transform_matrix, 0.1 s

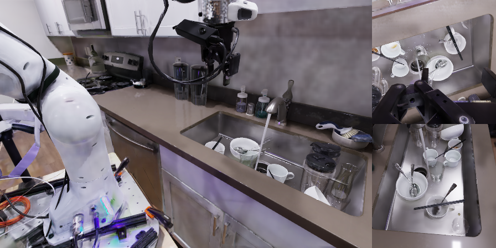R 406 -102 331, 24 18 -95, 6 98 20, 71. Camera -17 -500 467, 52 72 -46, 80 -60 -2
matrix: -0.969 0.063 0.238 0.406 0.109 0.977 0.184 -0.102 -0.221 0.204 -0.954 0.331; gripper: 0.071

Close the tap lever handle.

matrix: -0.912 0.123 0.390 0.488 0.168 0.982 0.082 -0.108 -0.373 0.140 -0.917 0.294; gripper: 0.058
